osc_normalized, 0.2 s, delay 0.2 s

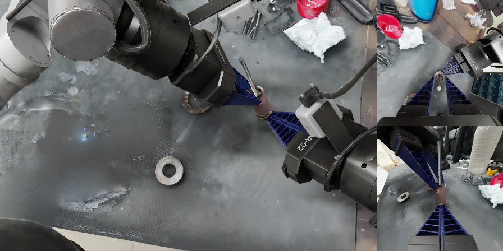R 347 -132 43, 54 77 -35, 78 -61 -15, 5. L 369 -109 91, -7 -62 -78, -84 -39 39, 30. Camera 142 -181 717, 27 24 -93, 6 -97 -23

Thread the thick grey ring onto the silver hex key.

[-0.002, -0.002, -0.003, -0.003, 0.004, -0.001, 1.00, -0.002, 0.011, -0.001, 0.000, 0.000, 0.000, 0.08]
